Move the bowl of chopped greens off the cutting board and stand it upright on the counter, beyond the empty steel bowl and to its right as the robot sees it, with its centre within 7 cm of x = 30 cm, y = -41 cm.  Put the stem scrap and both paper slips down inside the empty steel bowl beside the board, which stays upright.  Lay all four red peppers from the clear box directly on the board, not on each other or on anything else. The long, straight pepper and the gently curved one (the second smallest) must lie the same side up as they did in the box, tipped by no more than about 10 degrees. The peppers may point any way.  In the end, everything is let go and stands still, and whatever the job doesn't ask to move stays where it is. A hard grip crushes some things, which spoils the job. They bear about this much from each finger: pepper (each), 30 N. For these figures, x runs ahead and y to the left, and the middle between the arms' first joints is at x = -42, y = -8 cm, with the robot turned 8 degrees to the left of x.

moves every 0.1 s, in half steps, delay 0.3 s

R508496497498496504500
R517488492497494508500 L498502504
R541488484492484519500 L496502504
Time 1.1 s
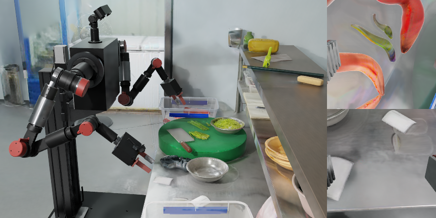C521 R489698588578561491488500401070e367680587 L527701789553584494541468415070e446687764

R562494476489472531500 L498500502
R579496468487468537494
R587502466486464542494
R593514463486464542484
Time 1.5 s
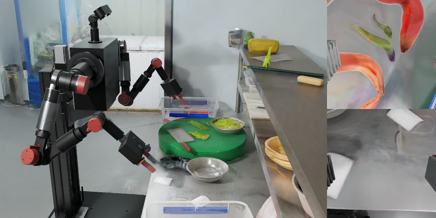C521 R495699588570571497499496400070e385684579 L527701789553584494542468415070e446686763

R597528463488466541485
R601542462488466541480
R603550460486466542485
R597554463488468539488
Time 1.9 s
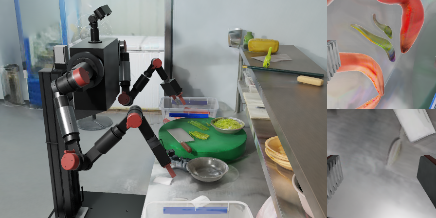C521 R513703581542590505530492405055e428680566 L527701789553584494542468415070e446686763

R591554467489470537492
R566552476490480525500
R543548486493488513500
R519536492497494506500
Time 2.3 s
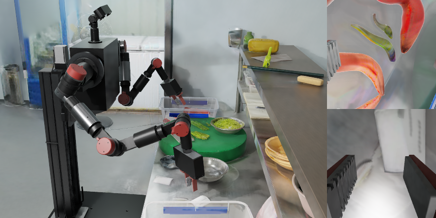C521 R533716573509599504556498417035e457666569 L527701789553584494542468415070e446686763

R504522496
R504508496
R502500496
R501500494
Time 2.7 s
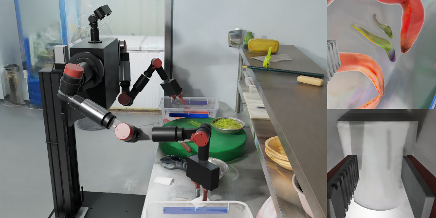C521 R540726571499600501562501422033e470656576 L527701789553584494542468415070e446686763

R501500494
R502498496
R502498496
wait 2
R500502498
R498504500
R496508502500502500500
R494510501
R496508500
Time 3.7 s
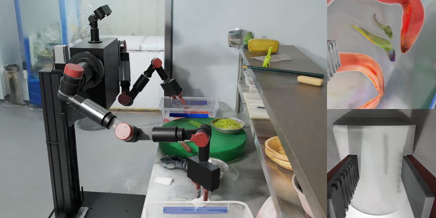C521 R540726571499600500562501422033e471656576 L527701789553584494542468415070e446686763

R498506500
R488502505500506500500
R479500508500512500500
R460502518500518500500
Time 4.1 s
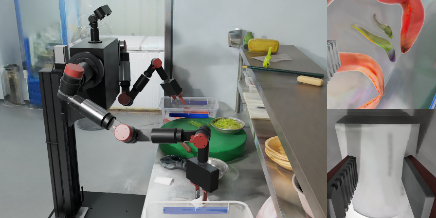C521 R540728571499600500562501422033e469658576 L527701789553584494542468415070e446686764

R442502524500526500500e452556505
R432504527500528500500e447558509
R430506529500530502500
R431504531502530502500
